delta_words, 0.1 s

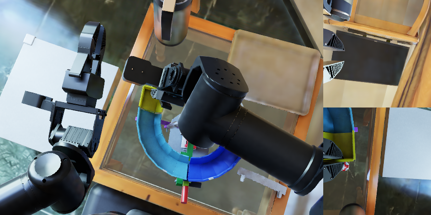R -10 854 210, -31 94 16, 24 -9 97, 5. L -137 692 299, 18 -12 98, -22 -97 -8, 18. Camera 1086, 0 98 19, 100 0 0

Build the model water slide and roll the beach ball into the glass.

R right 1 down 8 near 5 tipnear 1 close 5 L right 0 open 1
